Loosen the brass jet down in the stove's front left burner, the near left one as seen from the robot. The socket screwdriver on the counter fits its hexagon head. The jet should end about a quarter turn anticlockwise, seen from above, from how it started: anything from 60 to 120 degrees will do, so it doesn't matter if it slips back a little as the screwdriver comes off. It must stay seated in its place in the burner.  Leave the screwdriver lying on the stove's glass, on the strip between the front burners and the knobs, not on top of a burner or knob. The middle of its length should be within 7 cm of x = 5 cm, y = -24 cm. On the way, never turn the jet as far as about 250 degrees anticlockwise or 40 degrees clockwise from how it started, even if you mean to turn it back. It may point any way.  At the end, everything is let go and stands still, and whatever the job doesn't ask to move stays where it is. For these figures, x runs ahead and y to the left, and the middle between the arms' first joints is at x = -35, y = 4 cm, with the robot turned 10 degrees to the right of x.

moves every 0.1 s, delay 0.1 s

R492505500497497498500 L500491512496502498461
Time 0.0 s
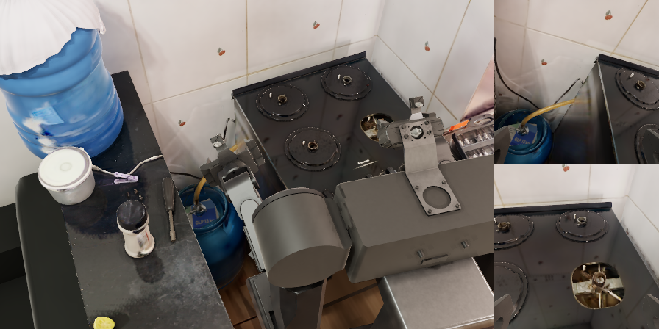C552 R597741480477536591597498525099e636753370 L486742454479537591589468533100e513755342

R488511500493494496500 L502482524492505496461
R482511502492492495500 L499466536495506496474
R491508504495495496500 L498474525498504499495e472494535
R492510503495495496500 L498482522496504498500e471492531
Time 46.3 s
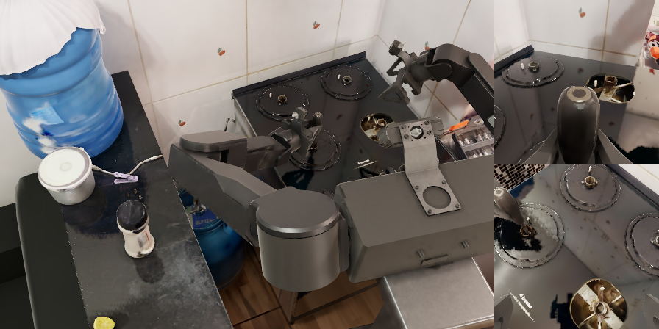C552 R592731501436571530539496592099e669708427 L548757490572516568569502427025e473696417

R528483497507515507500 L496501497498495499490
R527482497507514507500 L496501497499495500490
R527482497507514508500 L496501496499496499490
R526483497507514507500 L496501497499496499490
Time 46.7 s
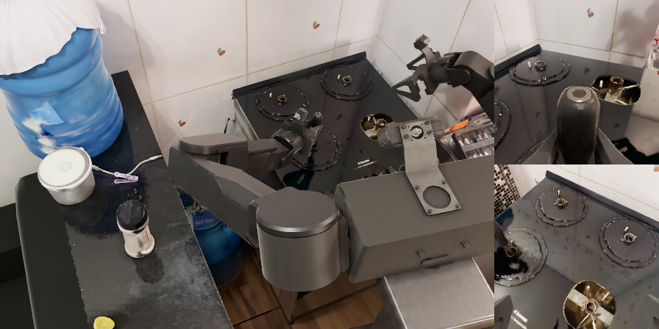C552 R601724501435558549558498581099e676712416 L548757490568516572573502431025e473697416

R524487497506512505500 L496501497498496499490
R518489496505509503500 L497501497498497499490
R515491498504508502500 L496501497
R513491498504506501500 L496501497499498499490
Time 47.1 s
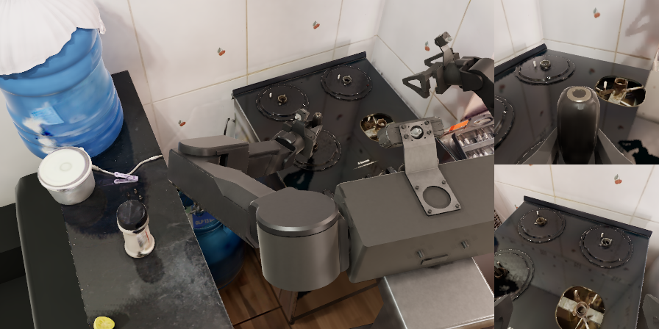C552 R608719501438550561570500571099e679714409 L548757490565516574575501434025e473698416

R512493498504505501500 L496501497
R511495498503505500500 L496501497499498499490
R511496498503505500500 L496502498
R509495498503504500500 L496502498499498500490
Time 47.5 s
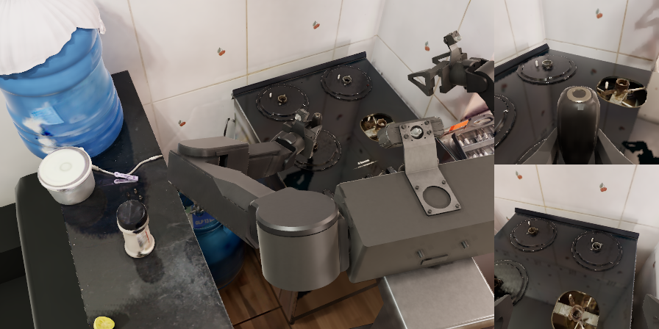C552 R612716501441544568576501565099e680716405 L548757489564516576576501436025e473699415

R508496498502503500500 L497502499
R505498498 L498502499499497501490
R504499499 L497501500499496501490
R503500498 L498501499500496500490
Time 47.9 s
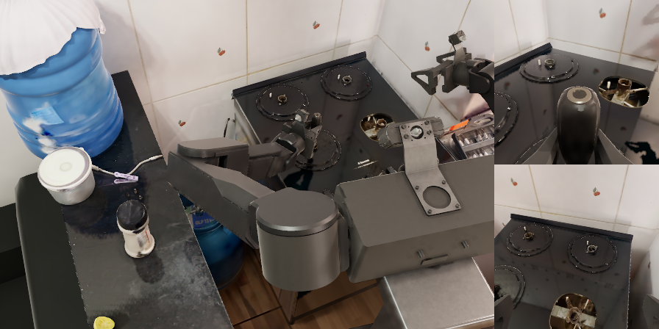C552 R613715501443542570578502563099e681716404 L547757489561516577578500438025e472699415

R503500499 L498501499500495500490
R503500499 L499501499500495500490
R503500499 L499501499499496500490
R503500499 L499501500499496500490
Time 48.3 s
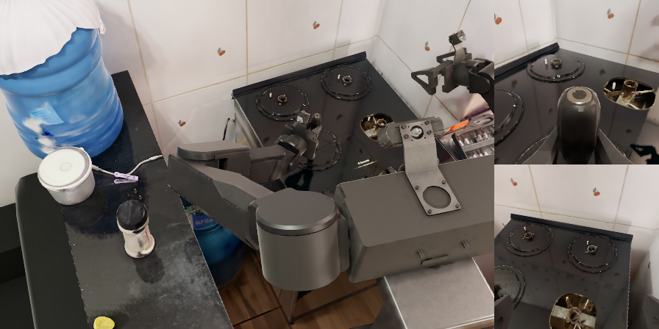C552 R614715501443542570578502563099e681716403 L547757489557516580582500442025e472700414

R502500499 L500501500500496500490
L500501500500495500490
L500501500500495500490
L500501501500495500490
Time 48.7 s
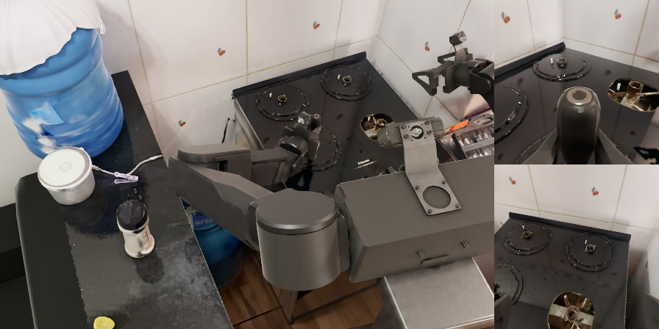C552 R614715501443542571578500562099e681716403 L547757489553516583584500446025e472702414

L501501502500495500490
L501501502499495500490
L501501502499495500490
L501501502500495500490
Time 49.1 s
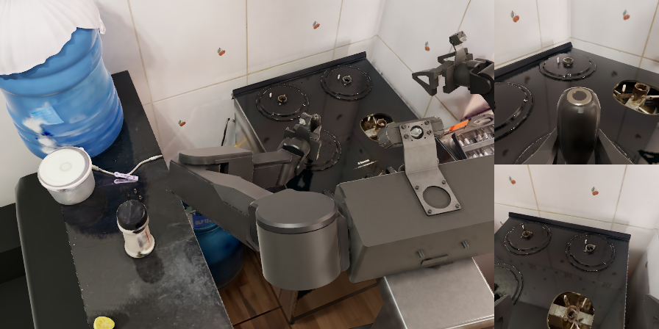C552 R614715501443542571578500562099e681716403 L547757488549516586587500451025e473703413

L501501502500495500490
L501501502500495500490
L501501502500495500490
L501501502500495500490
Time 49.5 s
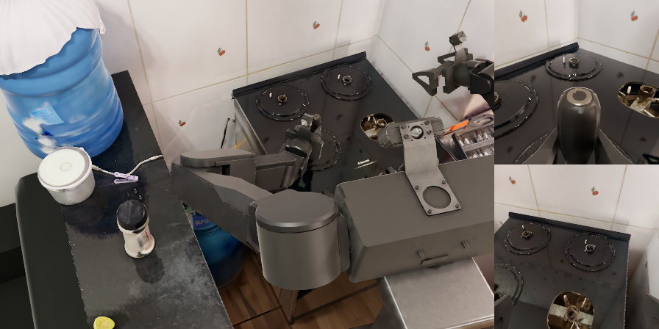C552 R614715501443542571578500562099e681716403 L546757488544516589590500456025e473704413

L502500502500495500490
L501501502500495501490
L501501503500495500490
L501500503499495500490
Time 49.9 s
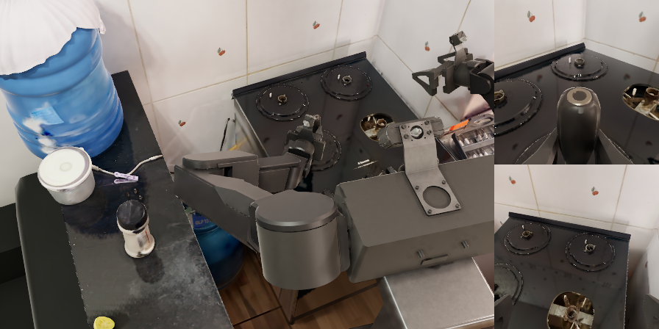C552 R614715501443542571578500562099e681716403 L547757488539516591592500461025e475706413

L501501503499494500490
L501500502500495500490
L501500502500495500490
L501501502500495500490
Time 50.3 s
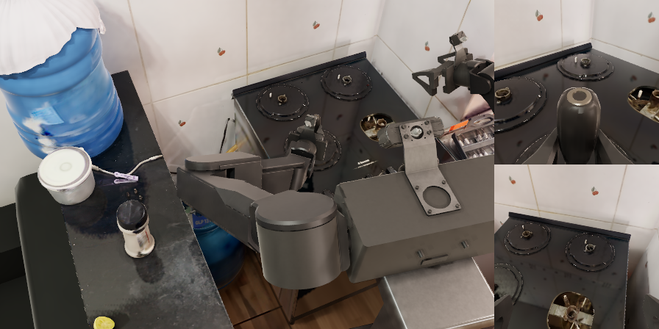C552 R614715501443542571578500562099e681716403 L546757488535516592594500465025e476707412

L501501502500494500490
L501501502500494500490
L501501503500495500490
L501500503500495500490
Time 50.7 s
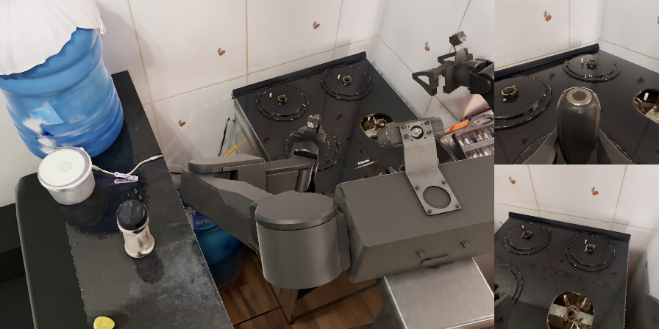C552 R614715501443542571578500562099e681716403 L546757488529516595596500471025e477709412

L500500503500494500490
L500500503500496500490
L501500503
L500501503
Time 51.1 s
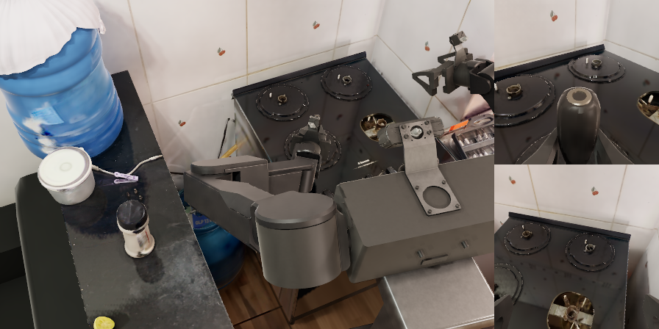C552 R614715501443542571578500562099e681716403 L546757488525516596597500475025e479710412

L500501503
L500500503
L500500503
L501501503
L501500503
L500501503
L500501503
L501500503
L500500503
L501500503
L501500503500497500490
L500500503500495501490
L500500503500495500490
L500500503500495500490
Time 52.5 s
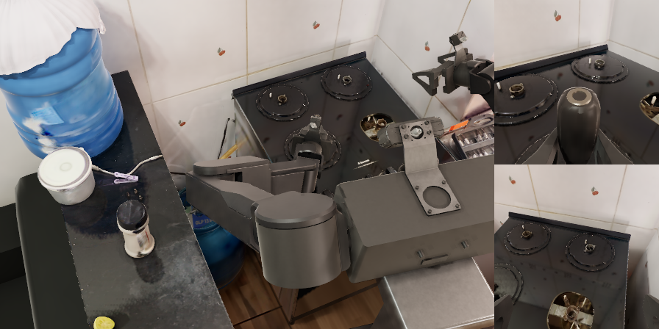C552 R614715501443542571578500562099e681716403 L547757488522516596598500478025e480711412

L500501503500495500490
L500501503500495500490
L500500503500495500490
L500500503500494500490
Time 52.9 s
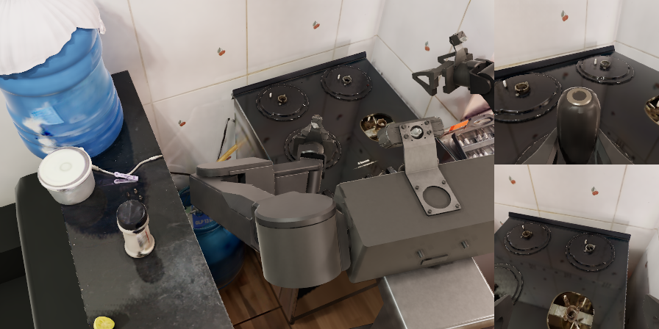C552 R614715501443542571578500562099e681716403 L546757488517516597598499482025e481713412

L500500503500494500490
L500500503500495500490
L500500503500495500490
L500501502500495500490
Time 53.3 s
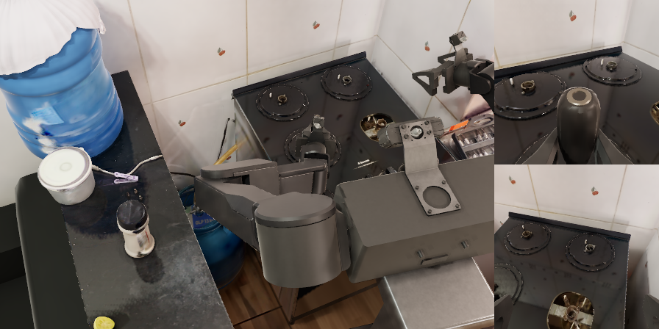C552 R614715501443542571578500562099e681716403 L546757488511516598599499489025e484714412

L500500503500495500490
L500500503500495500490
L500500503500494500490
L499500503500494500490
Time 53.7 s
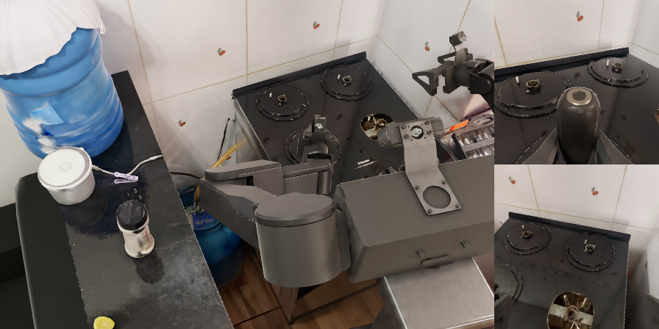C552 R614715501443542571578500562099e681716403 L546757488506516599600499494025e486716412

L499500503500495500490
L499501503500495500490
L499501503500494500490
L499500503500494501490
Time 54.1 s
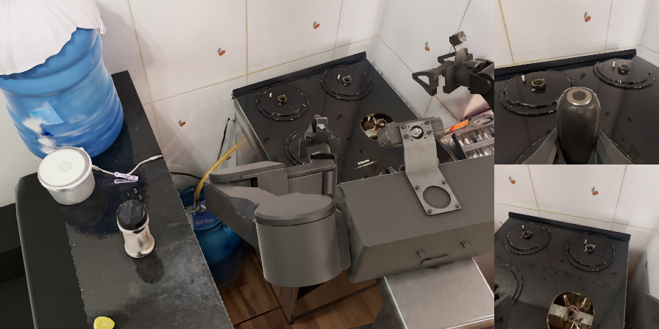C552 R614715501443542571578500562099e681716403 L546757488500516599600499500025e488717412

L499501503499495501490
L499500503500495500490
L498500503500494500490
L498501503500494500490
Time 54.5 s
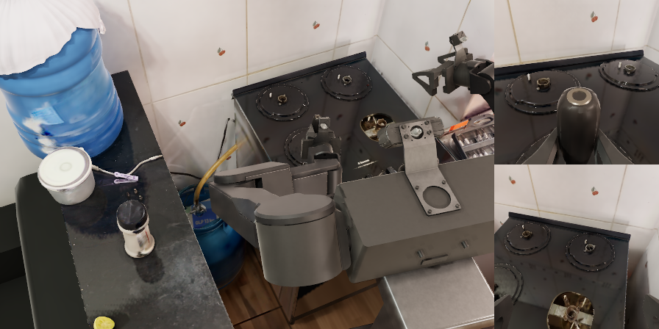C552 R614715501443542571578500562099e681716403 L547757488495516599600499505025e491719412

L499500503500494500490
L498501503500494500490
L498500503499494500490
L498501503499494500490
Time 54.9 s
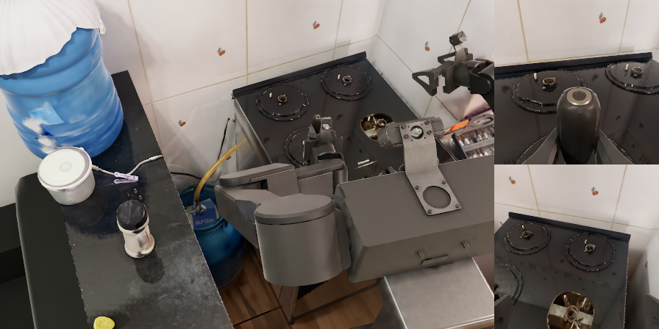C552 R614715501443542571578500562099e681716403 L547757488490516598599499511025e494720412

L498500503500494500490
L499501502500494500490
L498500503500494500490
L498501503500494500490
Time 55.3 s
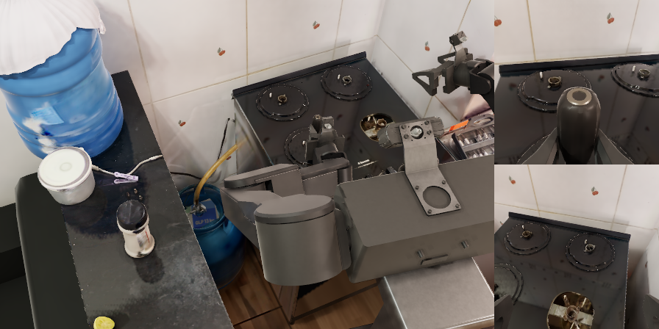C552 R614715501443542571578500562099e681716403 L546757488484516597599499516025e496722412

L498501502499494500490
L498501502499494500490
L499501503499494500490
L499500502500494500490
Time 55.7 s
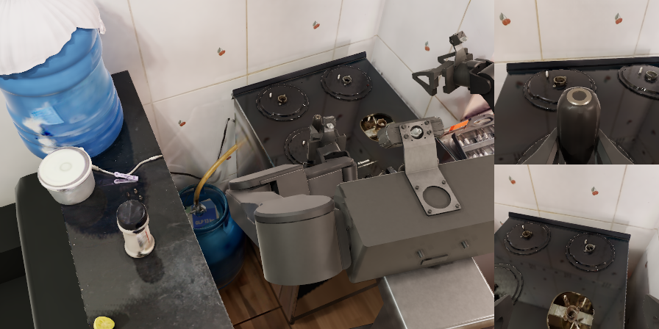C552 R614715501443542571578500562099e681716403 L546757488479516596598499521025e499723411

L499501502500494500490
L498501502500495500490
L498501502499494500490
L498500502499494500490
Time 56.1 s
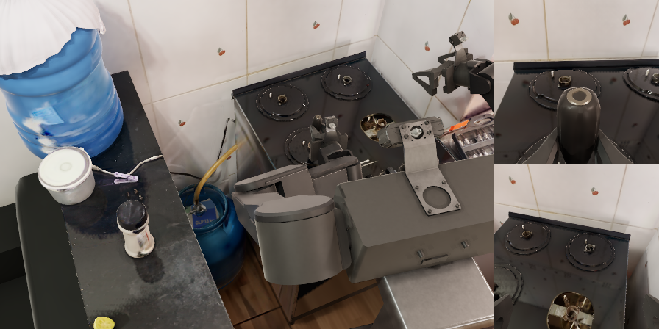C552 R614715501443542571578500562099e681716403 L546757488473516595596499527025e502724411

L498501502499494500490
L498501502500494500490
L498501502500494500490
L498501502499494500490
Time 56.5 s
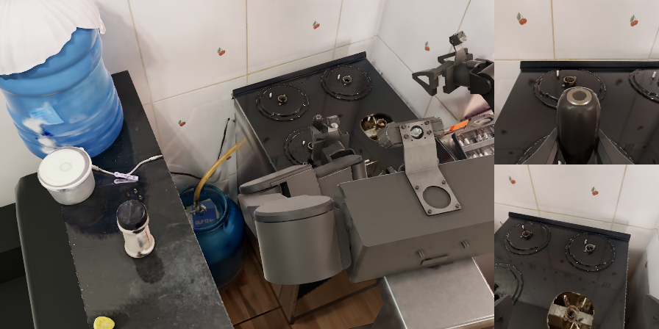C552 R614715501443542571578500562099e681716403 L546757488468516594595499532025e505725411

L498501502499494501490
L498501502499494501490
L497501502500494500490
L497501501500494500490
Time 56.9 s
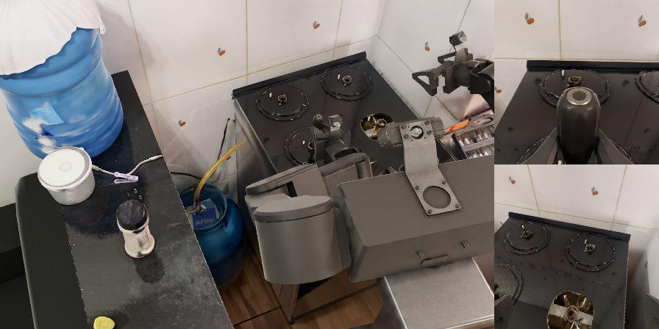C552 R614715501443542571578500562099e681716403 L547757488463516592593500537025e509726411

L497501501499494500490
L498501502499494500490
L497501501499495500490
L497501501499497500490
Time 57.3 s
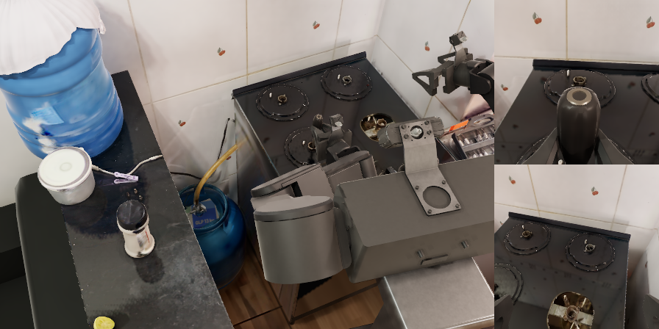C552 R614715501443542571578500562099e681716403 L547757488459516590591499542025e511727410

L497501501
L497501501
L497501501
L497501501
L497501501
L497501501
L497501501
L497501501
L497501501
L497501501
L497501501
L498501501500501500490
L498501501500504500490
L497501501500506500490
L496500501499506500490
